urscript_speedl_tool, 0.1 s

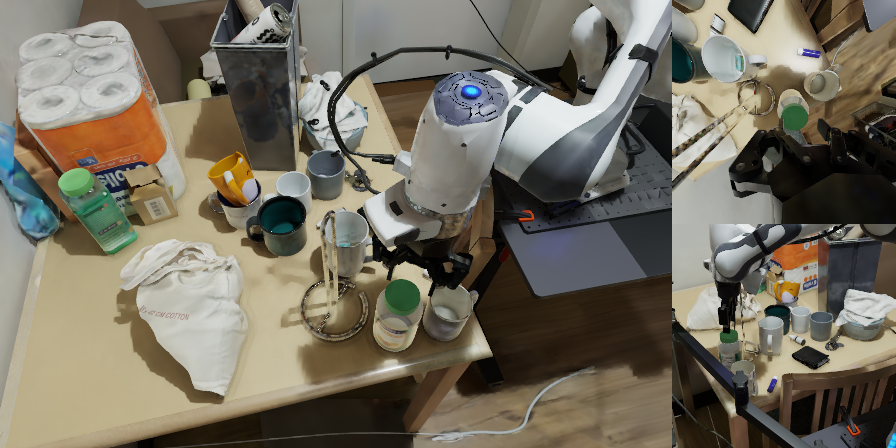R 112 602 330, -4 100 -3, 92 2 -40, 63. Camera 802, -1 81 59, 100 1 0

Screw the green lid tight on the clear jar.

speedl(in_tool([-0.002, -0.001, 0.050, 0.00, 0.00, 0.00]), a=5)
rq_move(0)
